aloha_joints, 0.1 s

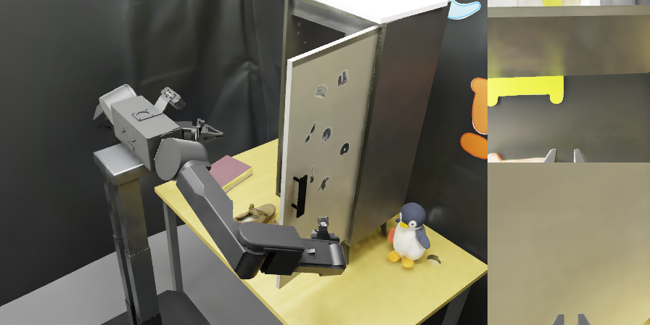R joints 29 80 -10 -73 -24 67 -53, 292 -474 361, 49 85 -20, 86 -50 0, 7. L joints 14 -56 -46 130 -42 -5 -22, 359 139 388, 82 -57 -8, -6 5 -100, 8. Camera -552 -1254 1394, 49 66 -56, 80 -59 0
[0.238, -0.985, -0.806, 2.262, -0.727, -0.095, -0.389, 0.08, 0.501, 1.394, -0.174, -1.275, -0.421, 1.173, -0.921, 0.07]

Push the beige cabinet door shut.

[0.237, -0.986, -0.805, 2.263, -0.727, -0.095, -0.388, 0.09, 0.504, 1.390, -0.177, -1.281, -0.426, 1.173, -0.919, 0.06]
